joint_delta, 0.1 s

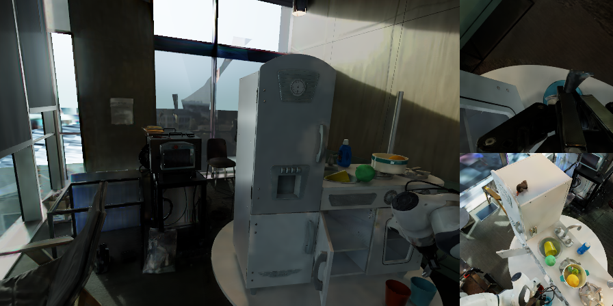R joints -52 26 8 -123 -91 147 -6, 399 -471 -241, -4 -65 -76, -68 58 -46, 8. Camera 53 493 282, 88 -42 -21, -42 -91 3

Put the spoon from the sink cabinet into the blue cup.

R506572492544445498557493
